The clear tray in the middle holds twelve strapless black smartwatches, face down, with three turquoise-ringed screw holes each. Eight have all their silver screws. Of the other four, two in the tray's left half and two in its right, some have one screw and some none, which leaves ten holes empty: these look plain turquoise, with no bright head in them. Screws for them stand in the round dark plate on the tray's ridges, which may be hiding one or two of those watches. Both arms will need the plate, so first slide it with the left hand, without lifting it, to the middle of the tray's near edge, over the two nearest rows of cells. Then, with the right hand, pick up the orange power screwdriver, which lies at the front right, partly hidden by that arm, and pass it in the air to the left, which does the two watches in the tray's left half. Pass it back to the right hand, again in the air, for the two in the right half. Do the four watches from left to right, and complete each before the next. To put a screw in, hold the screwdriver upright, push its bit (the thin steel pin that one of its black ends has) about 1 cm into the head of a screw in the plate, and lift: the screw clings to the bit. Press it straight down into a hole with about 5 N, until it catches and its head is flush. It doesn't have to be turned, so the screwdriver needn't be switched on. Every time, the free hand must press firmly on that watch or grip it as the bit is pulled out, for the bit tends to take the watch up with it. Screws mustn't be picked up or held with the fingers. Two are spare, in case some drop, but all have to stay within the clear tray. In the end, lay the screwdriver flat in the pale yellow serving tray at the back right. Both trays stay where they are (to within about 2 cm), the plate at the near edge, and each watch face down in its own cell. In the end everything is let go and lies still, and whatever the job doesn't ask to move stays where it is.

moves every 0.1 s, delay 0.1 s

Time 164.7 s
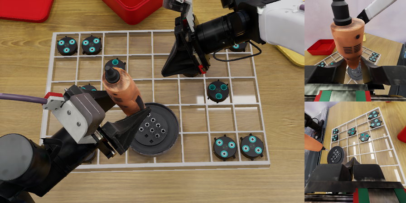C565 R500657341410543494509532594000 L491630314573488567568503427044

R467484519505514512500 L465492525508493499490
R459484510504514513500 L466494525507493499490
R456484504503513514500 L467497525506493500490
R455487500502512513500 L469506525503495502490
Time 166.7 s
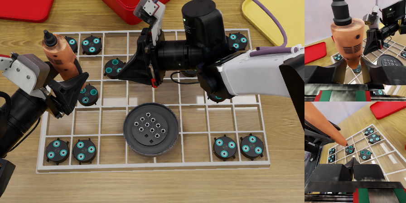C565 R478659342404525514523537590000 L463644336558498581581505442044

L499490509503499498490
L499490509503499498490
L499491508502499498490
L499495505
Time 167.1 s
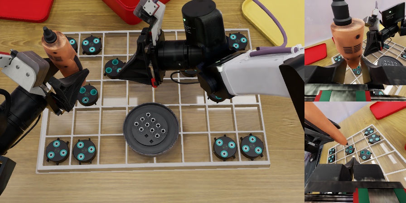C565 R478659342404525514523537590000 L463642337558495581581506442044

L499498502
hold
hold
hold
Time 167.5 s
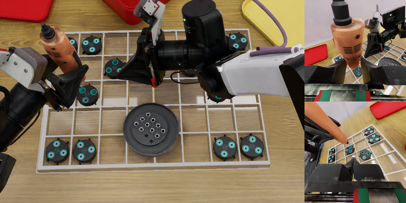C565 R478659342404525514523537590000 L463641338558495581582505442044

R491499498500502500500
R482499495500504500500 L499501499
R471500485500503500500 L499500499
R464501477500500500500 L499501498
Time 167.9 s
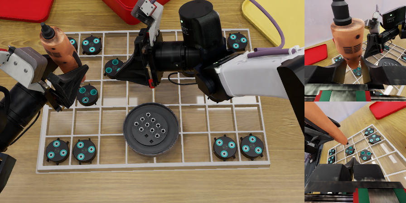C565 R476660341405526515525538589000 L463641338558495581582505442044

R469502478 L499501498
R474505488 L500501498
R478506498500501501500 L500501498
R483505505 L500501498
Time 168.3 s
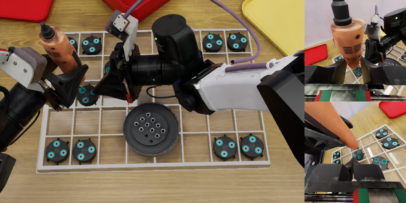C565 R466660333404527512522538590000 L463641338558494581582505442044

R485501507 L500502498
R490496506503501502500 L500504498
R492493505503501502500 L500506498498501501490
R494493505503500502500 L500513499496501501490
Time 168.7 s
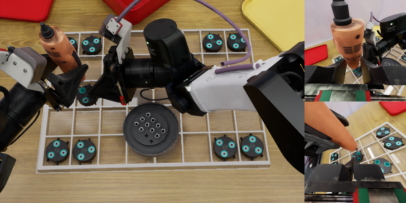C565 R463663334405528513524539589000 L463641338558494581582505443044

R494493504503500502500 L500518499494500502490
R495497504 L500522499493500502490
R495501503501500501500 L500522498493500502490
R496506502500500500500 L500522498493500502490
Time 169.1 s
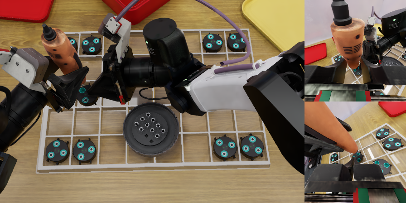C565 R463663335405527514524539589000 L463644338558497582582504442044

R498511501 L500521498493500502490
R499514499498500498500 L500523496492500502490
R500517499498500497500 L499524495491501502490
R503523496496500495500 L499528492490501503490
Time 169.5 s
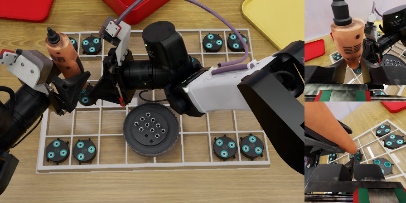C565 R463666334405528513524539589000 L463648338558501582582502442044

R506531492494501493500 L498532489488500503490
R510541489491501491500 L497536487486500504490
R514550485489501489500 L496542484483500504490
R515553483488501488500 L496545483482500504490
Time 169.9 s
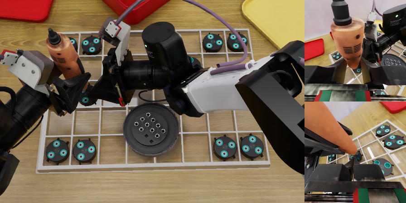C565 R462666335405527513524539589000 L463649338558502581581502442044

R516556482487501486500 L496547481482500505490
R517555482487501486500 L496545482482500504490
R517555482487501485500 L496544483483500504490
R518555482486501485500 L497534487486500504490
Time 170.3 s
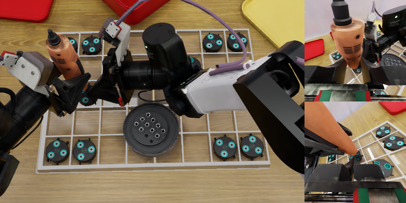C565 R462666335404526513523539589000 L463649338558501581581502442044

R518555482486501485500 L497525490490500503490
R518555482486501485500 L499514494494500502490
R517555482487501485500 L500502499498500501490
R517555482487501486500 L500497499500500500490
R517555482487501486500 L500492499501500500490
R518555482486501485500 L500487499503500500490
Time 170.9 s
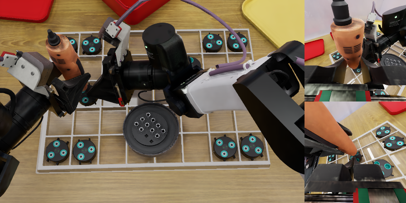C565 R462666335404526513523539589000 L463648338558501581581503442044

R518555482486501485500 L500482499504500499490
R518555482486501485500 L500479499506500499490
R518554482486501485500 L500481498505500499490
R518554482486501485500 L500484498504500499490
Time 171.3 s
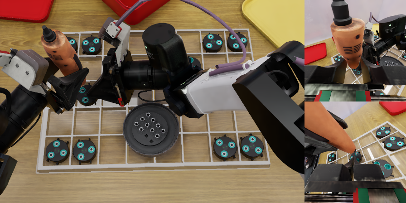C565 R462666335404525513522538590000 L463642338558495581582505442044

R518554482486501485500 L500486498504500500490
R518554482487501485500 L500492498
R518554482487501485500 L500493498
R517554482487501485500 L500493498501500500490
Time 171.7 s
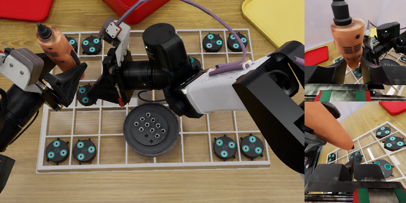C565 R462666335404525513522538590000 L463638338558491581582506442044

R518554482487501485500 L500492498502500500490
R518554482487501485500 L500492498
R518554482487501485500 L500493498502500500490
R518554482487501485500 L500494498
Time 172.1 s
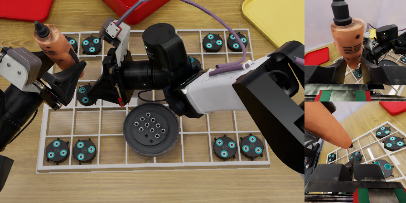C565 R462666335404525513522538590000 L463636337558489581582507443044

R518554482487501485500 L500497499
R518554482487501485500
R518554482487501485500
R518554482487501485500
R518554482487501485500
R518554482487501485500
R518554482487501485500
R517554482487501485500
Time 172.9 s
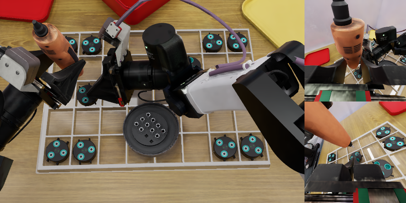C565 R462666335404525513522538590000 L463635337558488581582507443044

R518554482487501485500
R518554482487501485500 L500502500
R518554482487501485500 L501503500
R518554482487501485500 L501503500
R513540486490501489500 L501503500
R508526491493501492500 L500503500
R508525491493501492500 L500503500
R505514494495500494500 L500502500
R501502498498500497500 L500502500
R501499498498500497500
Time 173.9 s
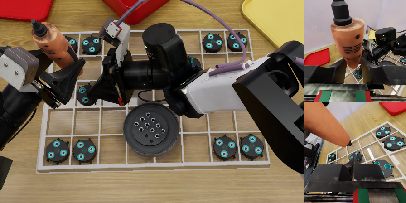C565 R462666335404525513522538590000 L463635337558487581582507443044

R501497498498500497500
R502491497
R504485496499500498500
R511477495502499496500
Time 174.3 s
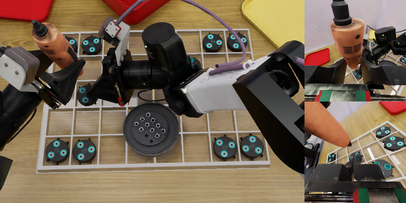C565 R462666335404526513523539589000 L463635337558488581582507443044

R517469495506499495500
R528465492512499492500
R537466490517499490500
R542472487521498488500
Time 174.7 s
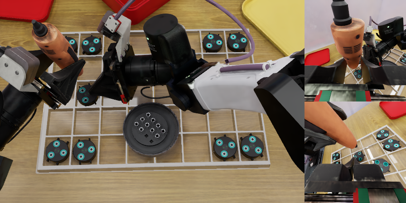C565 R465658333405529513523534591000 L463635337558488581582507443044

R544477487524498486500
R543487489526498485500
R542494490526499485500
R539501491527499485500 L500505500497500500490
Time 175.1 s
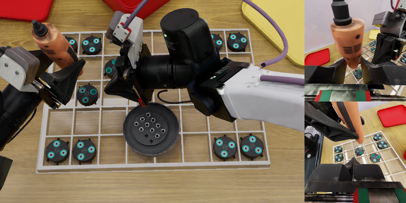C565 R476648327409536519523508597000 L463635337558488581582508443044

R538506490526499484500 L499509500495499501490
R536505490527498485500 L511508495494502500490
R535503491527498485500 L522504490494505500490
R530501491525497487500 L533494485497508499490
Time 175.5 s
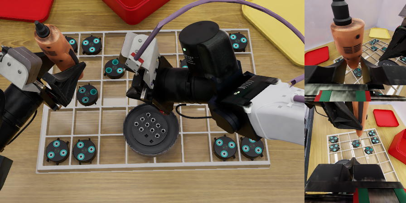C565 R486649325414542528522482596000 L464638336558493581581506442044

R526500490523497487500 L541487482498510498490
R523501491521497488500 L541484483499510498490
R524502491520498489500 L541482486500508497490
R524501490521498489500 L541478489501507497490
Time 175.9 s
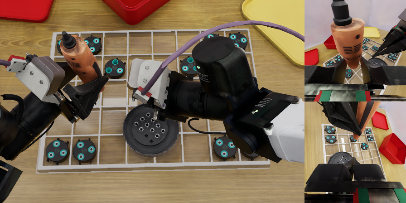C565 R491649322417544534517463591000 L475636329567494574574505433044

R522501491519498490500 L537476492502506496490
R524499491522497490500 L537481492501504497490
R526499491524497490500 L536487492501503498490
R522500493520498492500 L528490495
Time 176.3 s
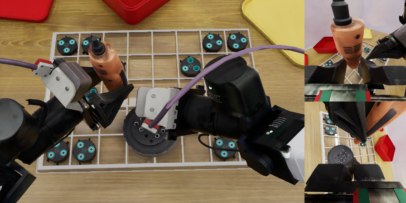C565 R498650318421546540510445583000 L488633323574494567567504426044

R520502492518498494500 L523496497500501499490
R518503493515498495500 L517499501499499500490
R520508490513498495500 L518500500499500500490
R518506490511498495500 L518497499
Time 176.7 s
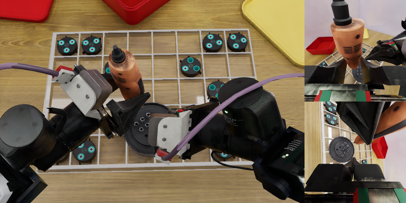C565 R504652315423546544505436577000 L493635321575496566566503425044

R512502493510499497500 L515494500
R509502495508499498500 L511492502501500498490
R508503495507499498500 L509489504502500498490
R508504495505499498500 L508488504502500497490
